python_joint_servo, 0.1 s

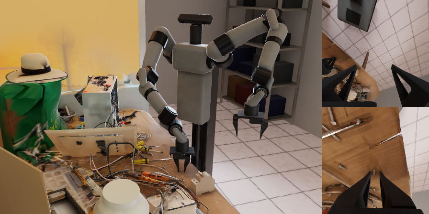R joints -47 -16 -71 -54 -72 -56 -56, 410 179 12, 4 3 -100, -55 83 0, 22. L joints -31 129 -51 -135 -55 -43 -19, 239 392 170, 0 0 -100, -37 93 0, 89. Torso joints 651. Base. Camera 1384 796 713, -75 -56 -34, -60 80 0
right.servo_j([-0.815, -0.275, -1.242, -0.936, -1.263, -0.979, -0.984])
right.gripper.move(0.022)
left.servo_j([-0.538, 2.246, -0.885, -2.355, -0.968, -0.754, -0.338])
left.gripper.move(0.089)
torso.move(0.651)
base.move(0.000, 0.000, 0.000)

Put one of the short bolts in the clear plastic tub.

right.servo_j([-0.815, -0.275, -1.242, -0.936, -1.255, -0.978, -0.984])
right.gripper.move(0.021)
